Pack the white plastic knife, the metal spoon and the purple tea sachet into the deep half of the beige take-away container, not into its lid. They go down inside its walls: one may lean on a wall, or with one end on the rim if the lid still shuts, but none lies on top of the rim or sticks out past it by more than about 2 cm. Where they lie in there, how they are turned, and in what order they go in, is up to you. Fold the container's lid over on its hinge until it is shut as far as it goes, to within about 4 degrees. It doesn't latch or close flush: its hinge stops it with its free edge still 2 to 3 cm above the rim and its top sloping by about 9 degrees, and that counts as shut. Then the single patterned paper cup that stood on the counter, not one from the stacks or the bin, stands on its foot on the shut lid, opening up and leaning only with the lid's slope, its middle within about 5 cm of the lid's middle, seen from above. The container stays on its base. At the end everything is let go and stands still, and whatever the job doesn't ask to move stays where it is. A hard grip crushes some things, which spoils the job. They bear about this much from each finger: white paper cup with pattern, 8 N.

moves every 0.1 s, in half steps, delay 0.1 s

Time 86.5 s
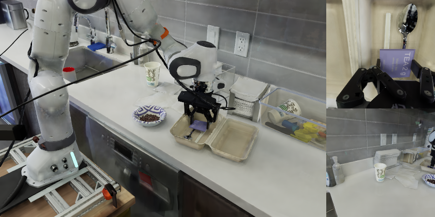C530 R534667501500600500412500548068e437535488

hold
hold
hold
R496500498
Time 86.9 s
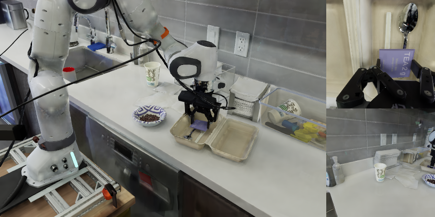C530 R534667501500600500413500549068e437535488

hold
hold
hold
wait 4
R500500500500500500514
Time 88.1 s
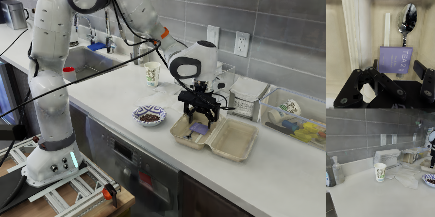C530 R534667501500600500413500549079e437535488

hold
hold
hold
hold
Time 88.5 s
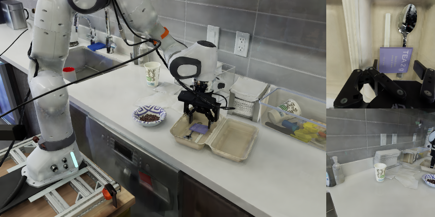C530 R534667501500600499413500549079e437534487

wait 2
R500480497
R500462497
R514430485498500501460
R526404471496500505460
R555418440488500511460
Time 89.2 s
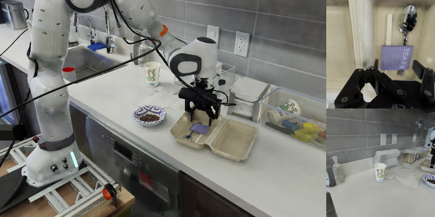C530 R536661500501600498412502548065e436534487

R583442414482502513467
R604476396477502517477
R620502386474500519487
R629520385473498520500
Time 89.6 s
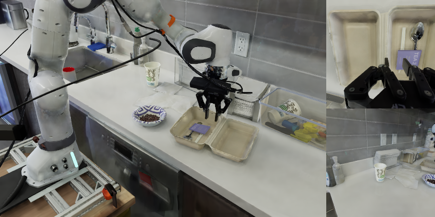C530 R546650486496599489414502551032e440536486

R636526387471496521500
R632526395474494522500
R626522402475494521500
R606520424483494517500
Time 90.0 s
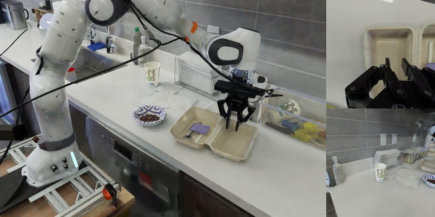C530 R563651469489596476414503551032e455548487

R584520443486494515500
R556518468492494513500
R534516485497494510500
R519514496500494507500
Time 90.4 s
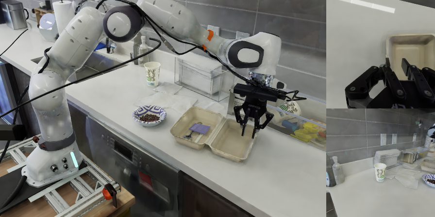C530 R572652462486594470414503551032e465559487

R509512498503494508500
R504512499503494508500
R502512499503494508500
R504514499502496506500
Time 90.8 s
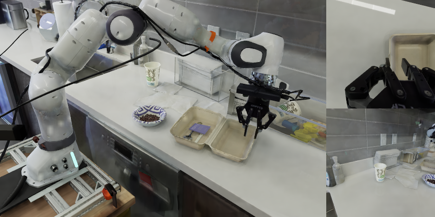C530 R573652461485594469413502550032e467562487

R504512502
R502508506
R500504507
R499500508
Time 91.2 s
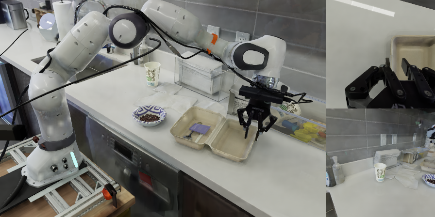C530 R574654460483593468412501548032e468564487

R499498508
R496498505
R497498502
R496498501
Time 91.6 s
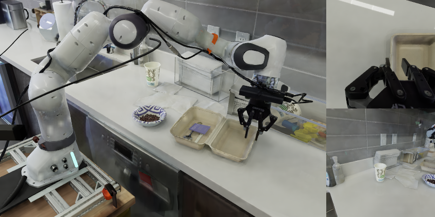C530 R574654461483594469413500549032e468564487

R496498501
R496498501
R497498502
R496498501
R496498501
R496498501
R496498501
R496498501
R496500501
R492520493
R490538487
R491560482
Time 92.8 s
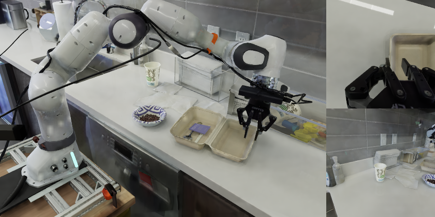C530 R572655461482594470413499549032e468564487

R495574476
R501568477
R505558479
R509538486
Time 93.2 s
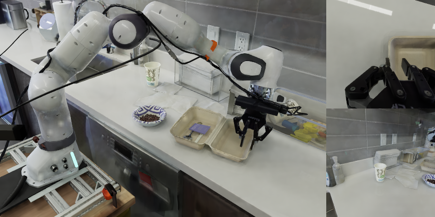C530 R570662459481594470413498549032e468564486

R514524492
R516514495
R519510496
R518510494
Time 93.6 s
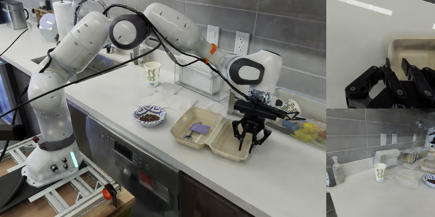C530 R569665458481594470413498549032e468564486

R518510494
R515510494
R511510494
R506508495
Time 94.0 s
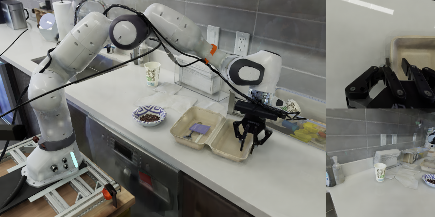C530 R571666458483594470413500549032e468564486

R505502496
R506498498
R504496499
R504496499
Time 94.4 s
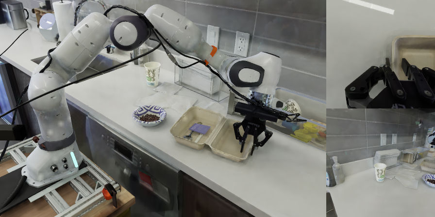C530 R571667458483594470413500549032e469565486

R503498498
hold
hold
hold
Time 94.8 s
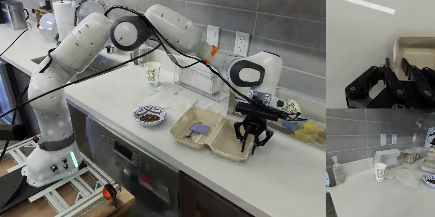C530 R572667457484594470413501549032e469565486

R496498498
R497498500
R496498501
R496498501
R496498501501500502468
R496498501501500502468
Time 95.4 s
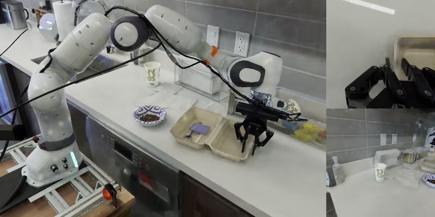C530 R572667457483594470413500549029e469566486

R498498501500500500472
R498498501500500500482
R498498501500500500489
R498500501500500500489
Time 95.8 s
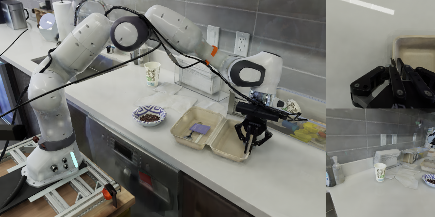C530 R571666457483594470413500549012e469565486

R498500501500500500489
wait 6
R500482500
R500464500
R498440501
R497420502
R489408506
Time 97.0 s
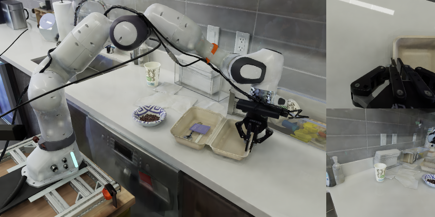C530 R572661457483594470413500549009e468564486

R483406507500498500491
R477408509500496500493
R471412511500496500494
R467424509498496501495
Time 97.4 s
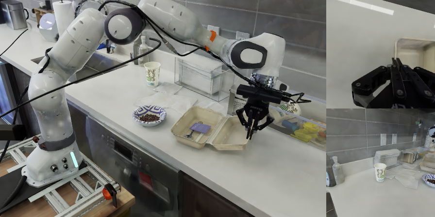C530 R571648459484594470413501550005e465558486

R463434507500498503495
R464446505495498494496
R465456503489498486496
R463458507483498473496
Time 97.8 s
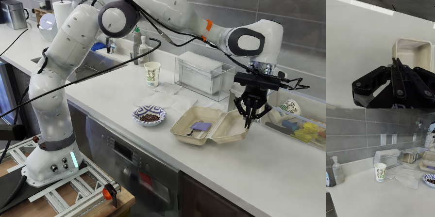C530 R568640460485594469413502549004e460553486

R458456514480500463496
R444452522477500455496
R433448527478500449496
R422450533477498445496
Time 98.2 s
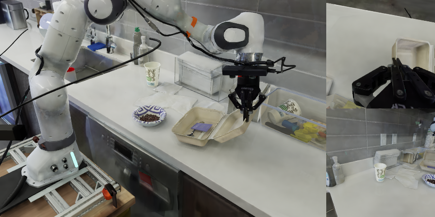C530 R566633462503589455416527546004e447542488

R415454536478498444496
R410464539478496444496
R411470541480494443496
R413478544480494443497
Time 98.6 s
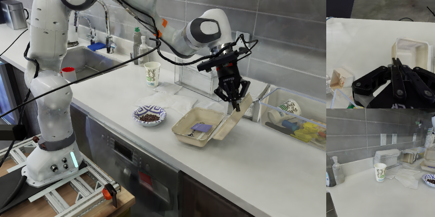C530 R558626465524578442425553540004e432532486

R413484544482494441497
R416494545480494440497
R418498543479496441497
R429500538480496450497
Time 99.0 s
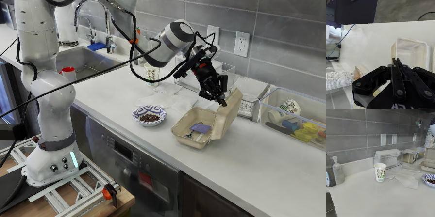C530 R546625471547556432447580528004e420527481

R442498533484496457497
R464492522490496473497
R478492514495498484497
R489492508498498491497
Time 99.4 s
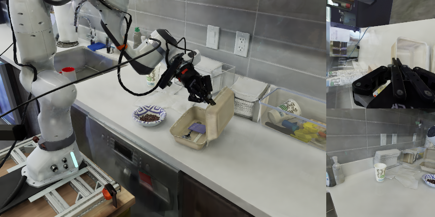C530 R540626475555542428460589521004e417526480

R492492506501498494497
R494492505
R494492505
R494492505
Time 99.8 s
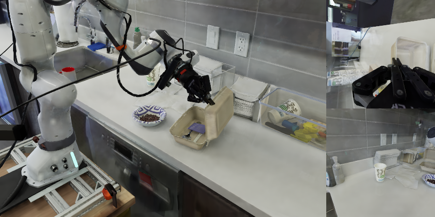C530 R539626475556541428461590521004e417526480

R495492504
R498492501
R500494500
R500496497
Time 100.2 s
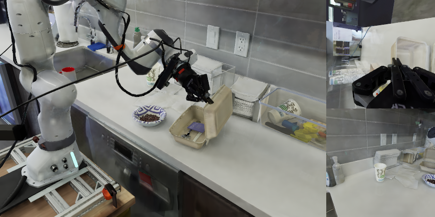C530 R538625476557541429462590521004e416525479

R503498498
R503500498
hold
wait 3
R503502500498500501540
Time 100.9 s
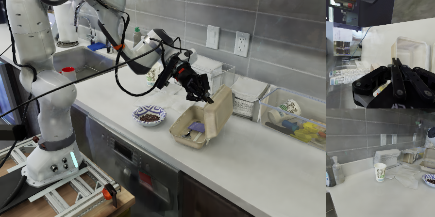C530 R538625475557541429462590521004e416525479

R503502500498500501540
R503502500498500501540
R503502500498500501540
R503502500498500501540
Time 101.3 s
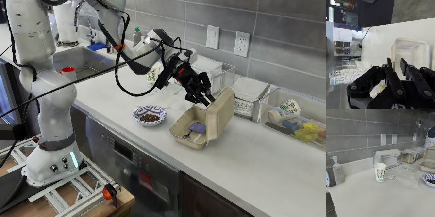C530 R538625475557541429462590521035e416525479

R503502500498500501538
R503502500498500501529
R503502500500500500519
R503500500500500500510
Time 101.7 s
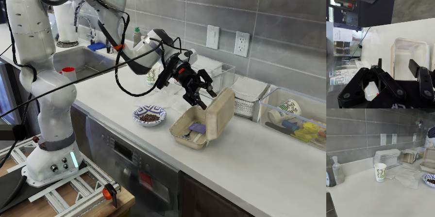C530 R538625475557541429462590521071e416525479

hold
hold
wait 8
R502502499506498511500
R503504498510498520500
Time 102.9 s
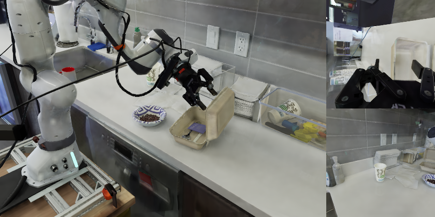C530 R539625475557541429462590521073e416525479

R506506498519500533500
R505506496528502544500
R506504498534500549500
R508502497535500551500
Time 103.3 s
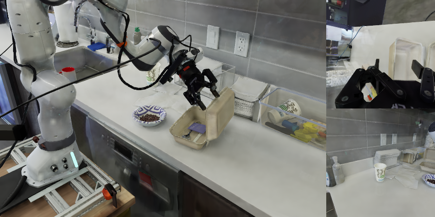C530 R540626474547557432445579528073e416525478

R509500498535498551500
R508502501535498551500
R510506503534498549500
R514510505532498546500
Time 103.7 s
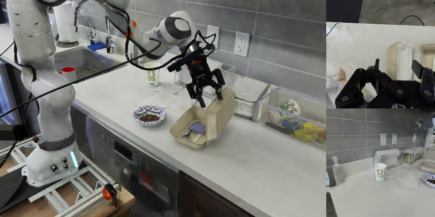C530 R540626473528578444427555540073e418526477

R516530501521498532500
R516548495511500519500
R498554504504502509500
R483550515
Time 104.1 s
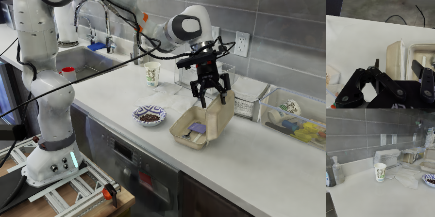C530 R541630472517585450420542543073e422527480

R466534528
R449522538506502498500
R433516547508502497500
R418512551506502495500
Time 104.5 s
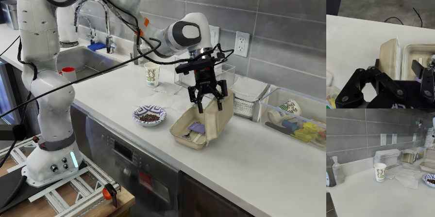C530 R537635476516585449419540542073e422527481

R404516551506502495500
R395522550505504496500
R393534547505504496500
R396544544505504496500
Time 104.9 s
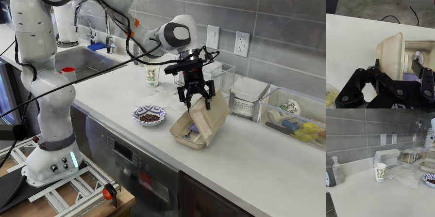C530 R526639483516585450419540542073e418526479

R409550538505504496500
R422554533505502496500
R442548526504502495500
R457542519505502494500
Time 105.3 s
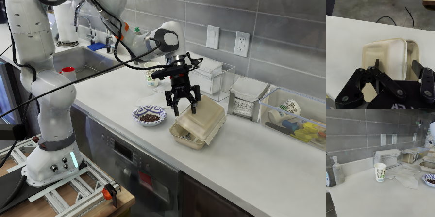C530 R515648488515585449419540542073e416525478

R471526514505502494500
R483514510505502494500
R489506508505502494500
R492502509506504495500
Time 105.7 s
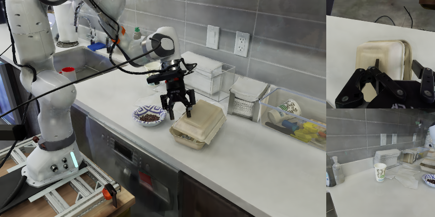C530 R513651488516585450419540542073e415525478

R492502509505504496500
R492502509505504496500
R490502507505502496500
R489500506
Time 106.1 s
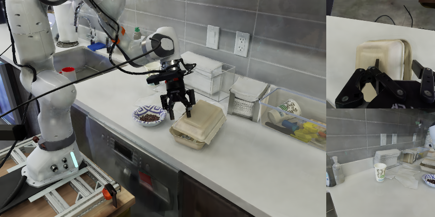C530 R513651489516585450420541543073e415525478

R492500503
R493500500
hold
hold
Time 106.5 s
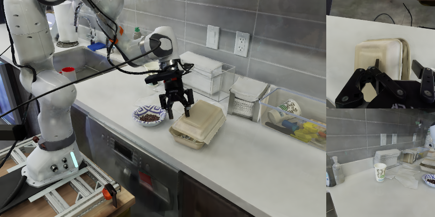C530 R512651490517586452420541544073e414525477

hold
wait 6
R500478500
R498454501
R486430528492488499517
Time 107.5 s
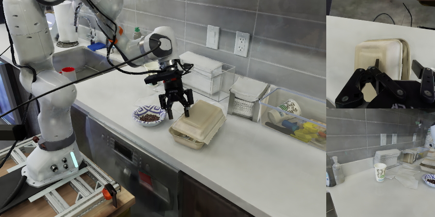C530 R512650490517586452420541544073e413525476

R474412556486474498517
R458428601475450496513
R444452633466434495500
R433480649460424493500
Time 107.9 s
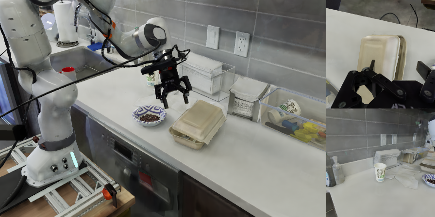C530 R508641502529581449415546525089e408524474

R430494651455422493500
R433500649454422492500
R439502650456424490500
R445504650454424492500
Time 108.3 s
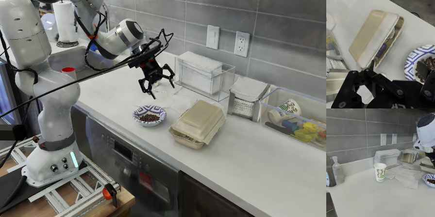C530 R497641526555568452417551478089e406524479

R446506652454424492500
R446506656451422491500
R447504661451422491500
R448504665450422490500
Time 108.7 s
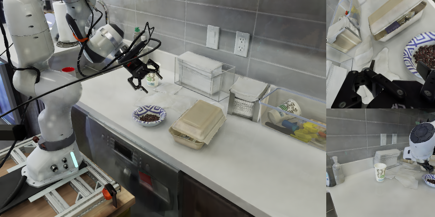C530 R487642548576556466438547437089e406525487

R448504668452424488500
R447506671452424488500
R446508672452424488500
R446510672452424488500
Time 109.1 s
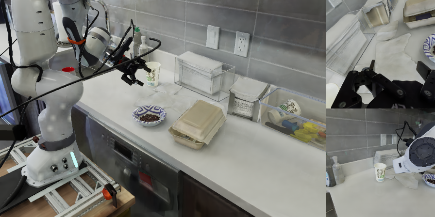C530 R478642572588546490473533410089e406527496

R442512674452424488500
R442516670454426492500
R444518666457428492500
R454516636464442495500
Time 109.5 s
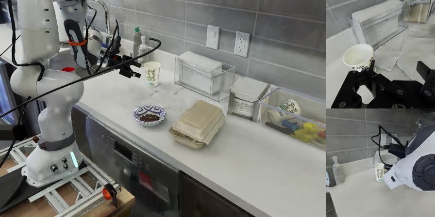C530 R469643596590541517513513402089e406529503

R465516611471456494500
R479514573480474497500
R487512547487486500500
R493510530491494502500
